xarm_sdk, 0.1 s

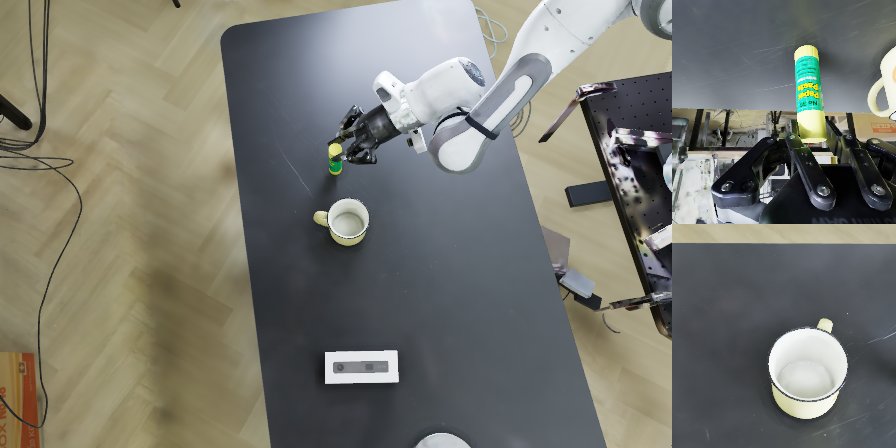R 784 -188 115, 77 4 -64, -6 100 0, 30. Camera 857 301 1174, -4 -29 -96, -99 16 -1
arm.set_servo_cartesian([783.9, -188.0, 114.7, -179.7, 50.1, -176.5])
arm.set_gripper_position(303)

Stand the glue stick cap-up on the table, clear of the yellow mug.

arm.set_servo_cartesian([783.0, -187.7, 112.5, -179.7, 49.9, -176.5])
arm.set_gripper_position(0)
